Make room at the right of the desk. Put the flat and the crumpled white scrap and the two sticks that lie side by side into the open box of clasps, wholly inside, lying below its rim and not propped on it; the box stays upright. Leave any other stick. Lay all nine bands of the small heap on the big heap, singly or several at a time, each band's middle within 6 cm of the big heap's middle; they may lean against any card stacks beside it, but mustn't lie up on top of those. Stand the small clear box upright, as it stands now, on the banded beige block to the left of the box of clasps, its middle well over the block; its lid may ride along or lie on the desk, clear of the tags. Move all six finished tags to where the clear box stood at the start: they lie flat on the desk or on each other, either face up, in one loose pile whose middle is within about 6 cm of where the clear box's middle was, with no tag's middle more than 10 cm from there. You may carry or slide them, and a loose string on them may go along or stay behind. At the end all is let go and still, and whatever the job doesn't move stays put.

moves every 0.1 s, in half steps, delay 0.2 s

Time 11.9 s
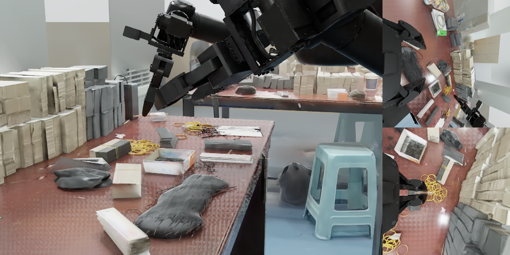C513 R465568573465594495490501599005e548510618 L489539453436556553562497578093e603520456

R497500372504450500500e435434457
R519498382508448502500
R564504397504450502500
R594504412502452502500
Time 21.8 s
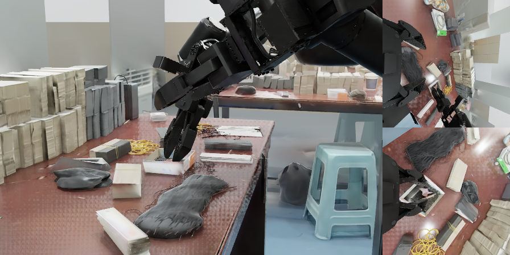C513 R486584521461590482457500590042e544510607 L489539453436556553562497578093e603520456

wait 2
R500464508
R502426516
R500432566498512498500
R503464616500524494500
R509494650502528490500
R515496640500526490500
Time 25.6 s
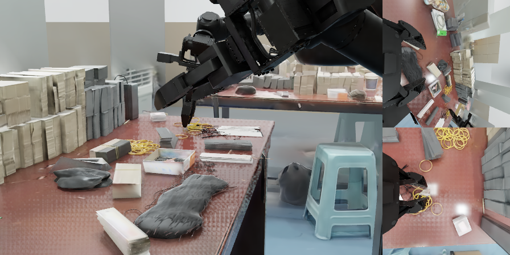C513 R494586625483598503522500598031e574497655 L489539453436556553562497578093e603520456

R502502502500500500490
R502502502500500500490
R502500502500500500495
R500500502500500500495
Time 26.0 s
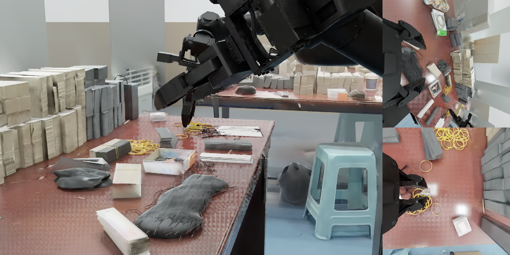C513 R494587625482598503521501598025e574497655 L489539453436556553562497578093e603520456

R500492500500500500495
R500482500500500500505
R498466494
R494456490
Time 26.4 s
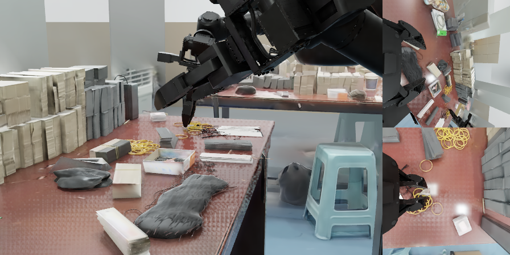C513 R495586625483598503522500598025e574497655 L489539453436556553562497578093e603520456

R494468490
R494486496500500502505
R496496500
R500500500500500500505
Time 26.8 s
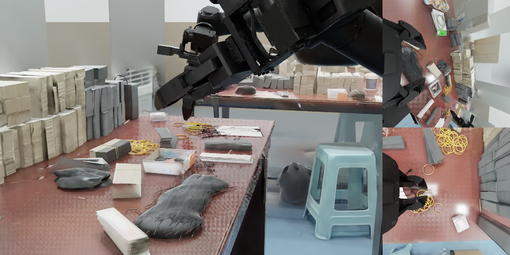C513 R495581624483598504521500598020e575496656 L489539453436556553562497578093e603520456

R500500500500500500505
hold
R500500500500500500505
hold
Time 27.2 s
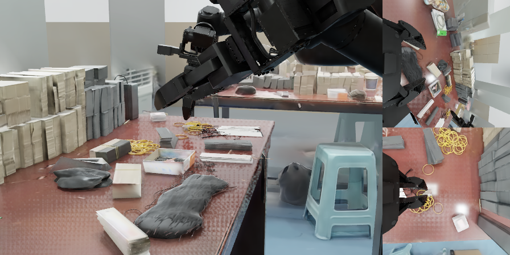C513 R495581624483598504522500598014e575496656 L489539453436556553562497578093e603520456

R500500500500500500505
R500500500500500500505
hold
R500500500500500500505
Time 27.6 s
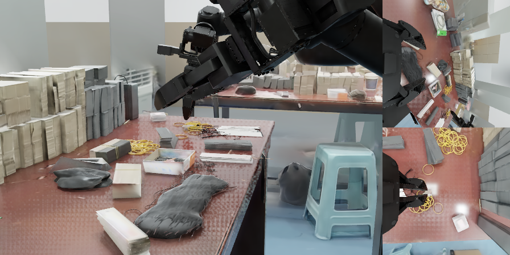C513 R495581624483598504522500598009e575496656 L489539453436556553562497578093e603520456

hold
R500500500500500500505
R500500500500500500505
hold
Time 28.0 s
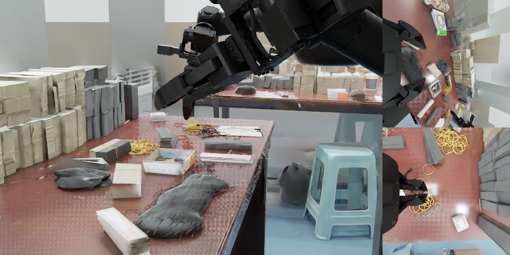C513 R495581624483598504522500598004e575496656 L489539453436556553562497578093e603520456

R500500500500500500505
hold
hold
R500506502510502498520
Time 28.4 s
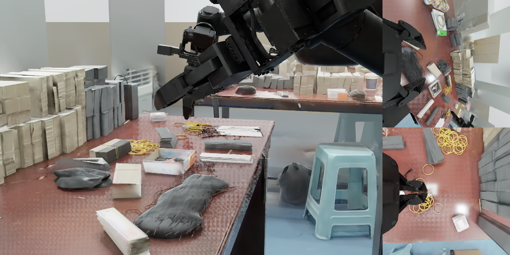C513 R495581624483598504522500598000e574496655 L489539453436556553562497578093e603520456

R500512504518504496520
R498516494518502496529
R498518500516502496519
R498524500508500498512
R498528500502500500505
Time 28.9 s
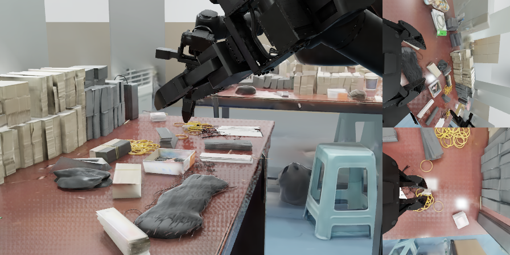C513 R495583625486598515524488596025e572498653 L489539453436556553562497578093e603520456

R500518500500500500490
R504508496500500498490
R502502498500500500490
R500500498500500500490
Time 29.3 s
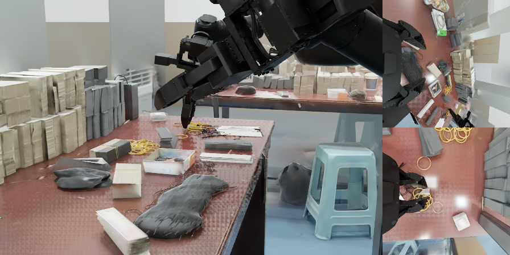C513 R495587625486597518524486596028e571500651 L489539453436556553562497578093e603520456

R500500498498500500495
R500500498498500500495
R500490500500500500495
R500482500500500500505
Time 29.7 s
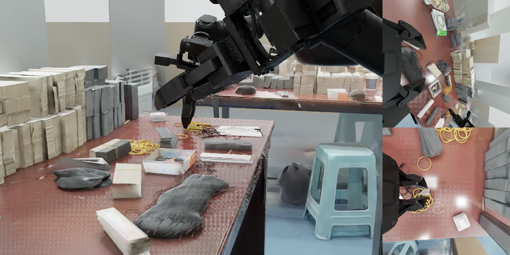C513 R495587625486597517523486596025e571500651 L489539453436556553562497578093e603520456

R498468494
R494458490e492478512
R494470492e492480510
R496488498
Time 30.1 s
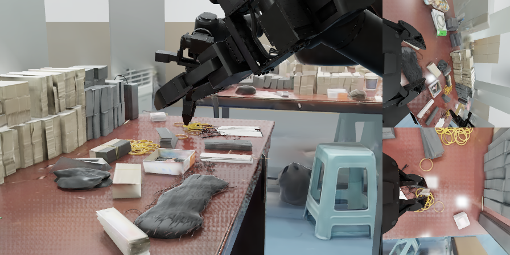C513 R496583624487598517524486596025e571499652 L489539453436556553562497578093e603520456

hold
hold
hold
hold
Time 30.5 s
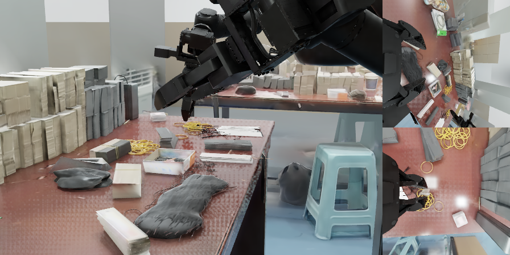C513 R495581624486598517524486596025e570497653 L489539453436556553562497578093e603520456

R487490468500494502500
R477484439498488502500
R466476397494478504500
R461474383496474506500
R467478369496474508500
R477482364496472508500
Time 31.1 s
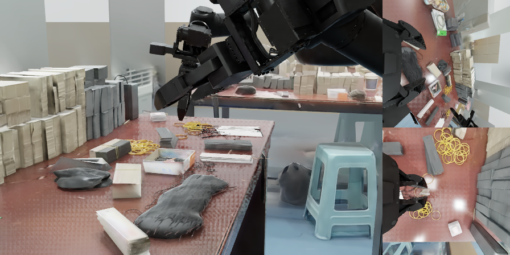C513 R489577607482597514512488599025e563499647 L489539453436556553562497578093e603520456

R491490366496472508500e451506455
R497494366496472508500e453502453
R503498366498470506500
R505498364496470506500
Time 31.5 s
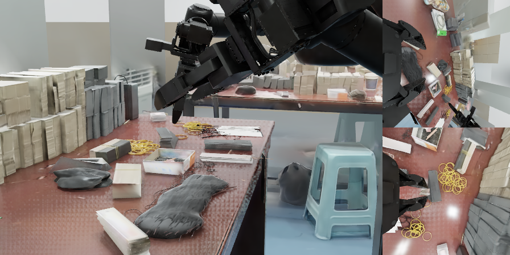C513 R486574583475597508496491600025e554502638 L489539453436556553562497578093e603520456

R505500366496472506500
R505502368496474506500
R507502366496474506500
R507502368496472508500e458492423
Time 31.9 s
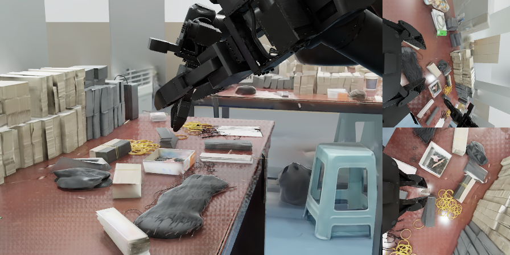C513 R487574556470595500477493597025e546504626 L489539453436556553562497578093e603520456

R504516394498478506500e467490437
R500530424500484504500
R499548466502492502500
R502554490
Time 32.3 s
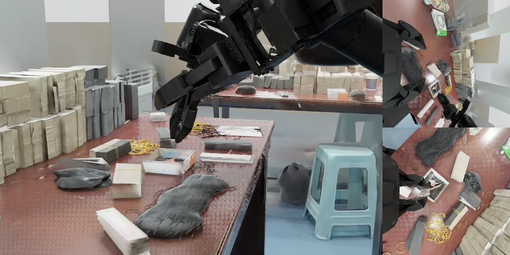C513 R488576532467594492461494592025e540504612 L489539453436556553562497578093e603520456

R504538504502502500514
R504516502500500498511
R500502498500500500508
hold
